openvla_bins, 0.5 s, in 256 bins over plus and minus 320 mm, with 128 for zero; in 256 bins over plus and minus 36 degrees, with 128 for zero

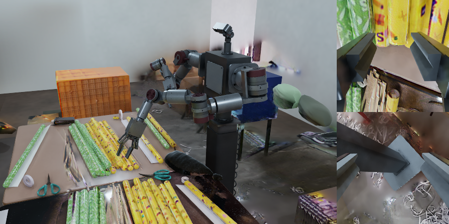R 51 -49 2256, 26 93 -25, -84 34 42, 69. L -236 223 1637, -44 89 10, 79 33 52, 39. Camera 855, 0 -94 -34

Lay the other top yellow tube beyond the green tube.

128 128 128 128 128 128 216 124 135 129 128 128 128 119
